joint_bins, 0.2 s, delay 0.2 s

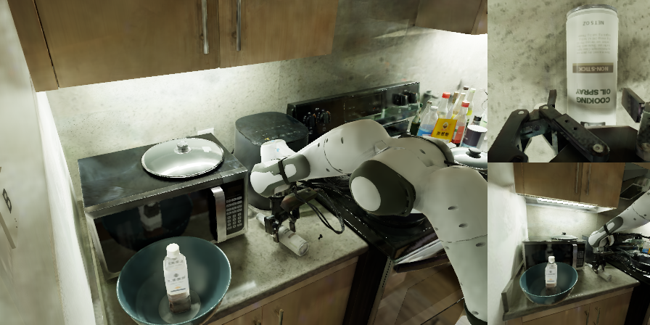R joints -2 44 -8 -86 4 116 -10, 637 -106 23, -25 0 -97, 0 100 0, 78. Camera 45 566 827, 67 -55 -50, -63 -77 0

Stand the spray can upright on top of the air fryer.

128 128 128 128 128 128 128 227
